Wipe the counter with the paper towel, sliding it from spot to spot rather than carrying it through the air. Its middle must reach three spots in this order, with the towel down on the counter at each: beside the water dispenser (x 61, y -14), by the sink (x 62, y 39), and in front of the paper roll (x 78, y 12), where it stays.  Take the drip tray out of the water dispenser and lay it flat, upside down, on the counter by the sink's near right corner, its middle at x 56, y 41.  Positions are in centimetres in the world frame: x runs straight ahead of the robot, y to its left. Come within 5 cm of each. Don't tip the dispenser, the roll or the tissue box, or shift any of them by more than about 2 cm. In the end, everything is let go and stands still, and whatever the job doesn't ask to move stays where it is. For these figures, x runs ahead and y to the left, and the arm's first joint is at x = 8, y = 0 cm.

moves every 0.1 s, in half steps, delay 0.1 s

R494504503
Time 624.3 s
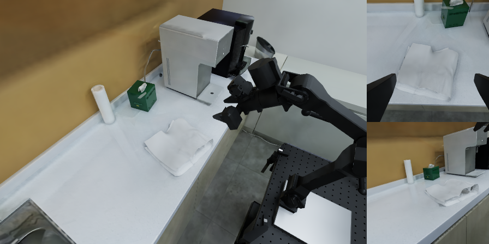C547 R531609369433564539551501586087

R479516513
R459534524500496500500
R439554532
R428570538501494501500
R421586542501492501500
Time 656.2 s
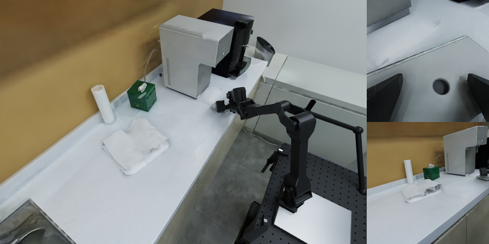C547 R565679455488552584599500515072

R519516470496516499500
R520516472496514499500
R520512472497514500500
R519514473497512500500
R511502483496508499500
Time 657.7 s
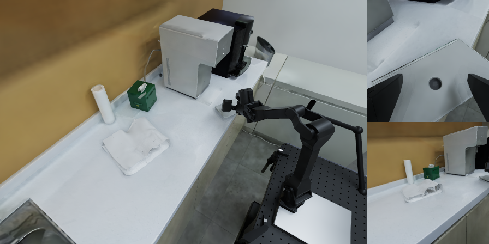C547 R572672443495553585599513497072

R516496485504500527500
R514498483504500527500
R516496482503500531500
R514500483500500525500
R513496485501500527500
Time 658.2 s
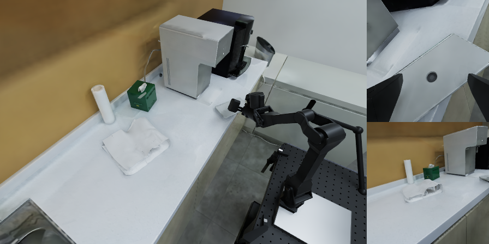C547 R576671439484548586593536497072

R516496482504502530500
R511498486503500523500
R511500486503500525500
R514500483503500534500
R519504482500502542495
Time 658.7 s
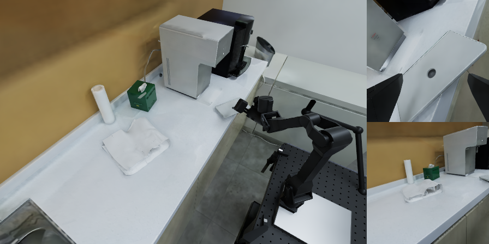C547 R580670435474541588581558496072

R514508483500502542495
R510510487500502540500
R510512490497504537500
R504518493496504535500
R503520494494502534500
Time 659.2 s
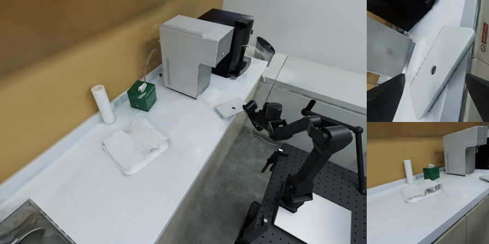C547 R583672432465531589556583493067

R501514496497502523500
R500514497497502517494
R500514500496502518494
R501516501496502521500
R500516500497502520500
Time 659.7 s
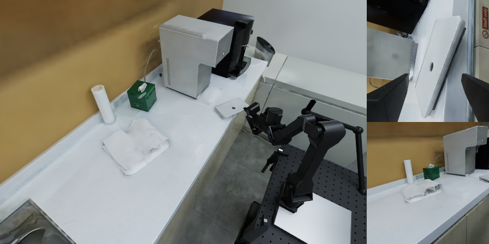C547 R583676432462527589537592489060

R501510499497500511500
R499508499499500510500
R499512499497500511500
R500510500499502513500
R500508500497502511500
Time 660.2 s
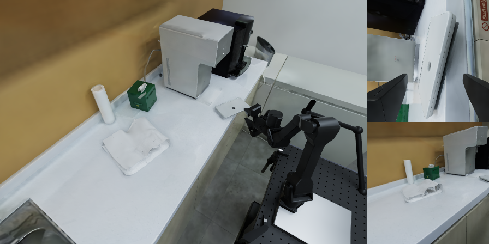C547 R583678432460523589527595487061

R500510500497502511500
R500510500497500511500
R499510499497500511500
R501510499497500511495
R501510499497502511495
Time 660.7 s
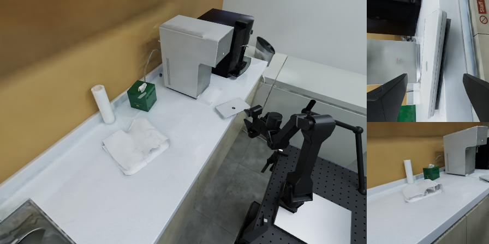C547 R583680432459521589517597485059

R499510499497502511500
R500508500497502511500
R500510500497500511500
R500508500497500508500
R500504500
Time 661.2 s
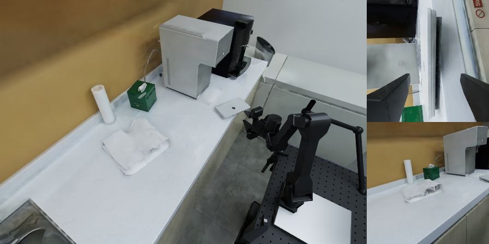C547 R583682432458519589508598482056

hold
hold
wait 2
R497500511503500500496
R496502524
R497504528
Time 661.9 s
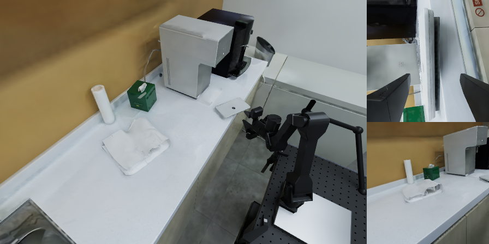C547 R583682432458519589506598482055

R497502531503500503500
R498504530
R498502530503500503500
R496502530
R497502523503500500500
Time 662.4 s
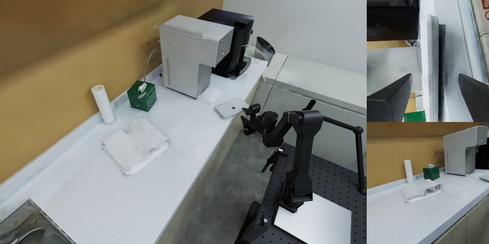C547 R582683440458516589505599485051

R497500523
R497502525501498501500
R498502527503500503500
R497504517501500501487
R496502513500500500487
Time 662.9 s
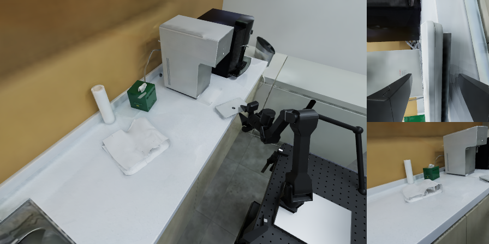C547 R581684446457514589505599486047

R497500506500500500460
R499500501500500500465
R503502500500500500475
R503502500499500499480
R501504501497500500480
